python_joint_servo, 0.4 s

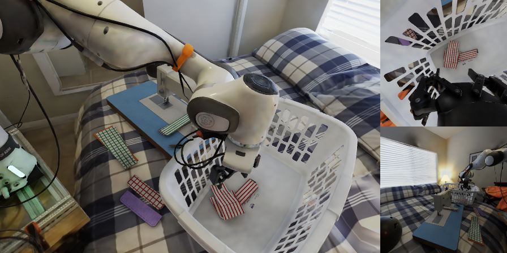R joints -38 50 -24 -76 21 122 50, 422 -609 189, -1 -1 -100, 91 -41 -1, 85. Camera 91 -713 732, 55 45 -70, 65 -76 2
arm.servo_j([-0.659, 0.881, -0.422, -1.325, 0.370, 2.132, 0.875])
arm.gripper.move(0.085)

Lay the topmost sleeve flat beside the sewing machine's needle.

arm.servo_j([-0.496, 0.469, -0.469, -1.753, 0.222, 2.145, 0.749])
